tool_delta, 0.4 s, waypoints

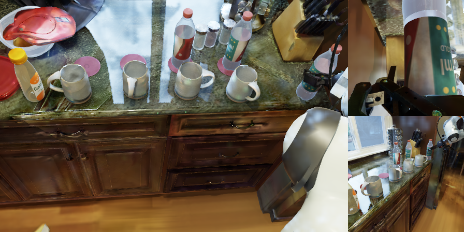R 520 757 679, -14 53 84, -99 -3 -14, 88. Camera 1091, 8 84 54, 100 -9 0

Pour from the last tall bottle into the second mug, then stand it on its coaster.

R498498498504500498455
